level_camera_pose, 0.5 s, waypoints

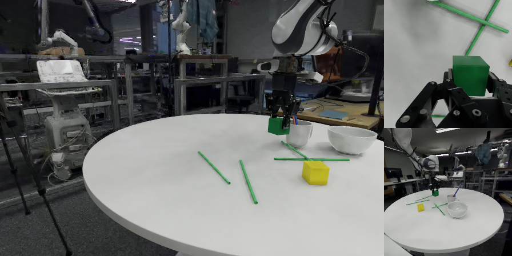R 291 198 778, -3 100 -2, 39 0 -92, 51. Camera 319, 0 26 96, 100 0 0
R573549444497600498539500408051

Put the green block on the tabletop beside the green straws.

R557560446499600500558500419011
